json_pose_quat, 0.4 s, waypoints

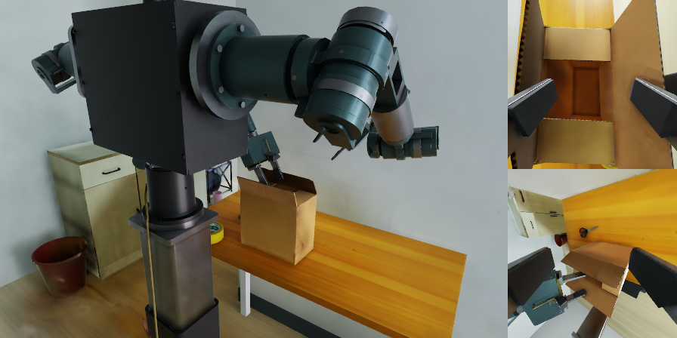R 651 -71 360, -2 57 -82, 3 -82 -57, 80. L 476 30 271, 1 -50 -87, -100 -3 0, 80. Base. Camera -368 -564 685, 73 59 -34, 62 -78 0
{"right": {"position": [0.651, -0.071, 0.360], "rotation": [0.297, -0.955, -0.016, 0.004], "gripper": 0.080}, "left": {"position": [0.476, 0.030, 0.271], "rotation": [0.181, 0.693, -0.673, 0.184], "gripper": 0.080}, "base": [0.000, 0.000, 0.000]}

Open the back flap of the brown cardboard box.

{"left": {"position": [0.500, 0.033, 0.270], "rotation": [0.180, 0.694, -0.673, 0.183]}}
